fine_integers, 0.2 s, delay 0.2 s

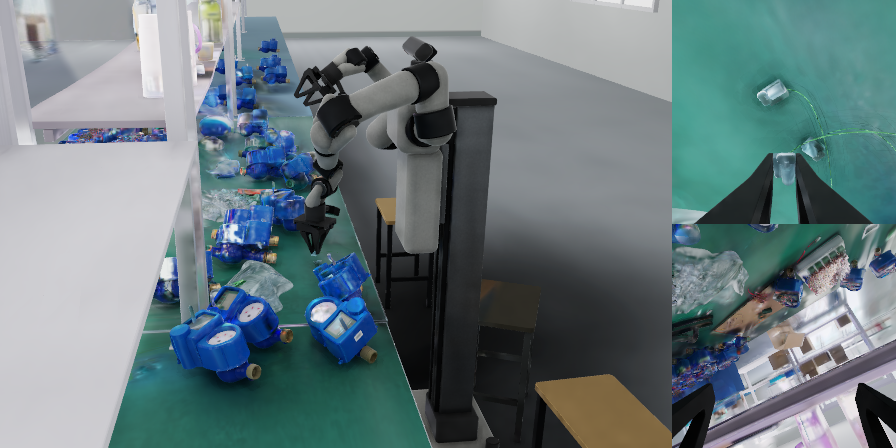R 278 -264 428, 78 0 -62, 34 84 43, 89. L 266 -1 57, 1 1 -100, -83 56 0, 14. Camera 403 1860 814, -10 -93 -34, -99 10 0
27782,-26394,42796,6371,21726,3128,8890,26571,-137,5708,-14666,27679,55,1391

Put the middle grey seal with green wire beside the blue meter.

27782,-26394,42796,6371,21726,3128,8890,26951,3,6849,-14768,27672,52,0
